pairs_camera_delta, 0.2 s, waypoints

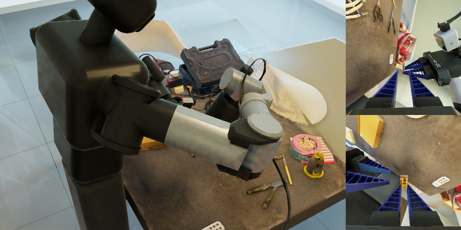R 63 119 1177, -45 66 61, 75 65 -15, 16. L 52 79 1209, 62 74 -27, 33 -56 -76, 31. Camera 1019, 0 -77 -63

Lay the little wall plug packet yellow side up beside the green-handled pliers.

R: position x=+0 y=+0 z=+0 rotation rx=+0.1 ry=+0.0 rz=-0.1 grip=-16 | L: position x=-24 y=-34 z=+5 rotation rx=-0.6 ry=-0.1 rz=+0.1 grip=+42
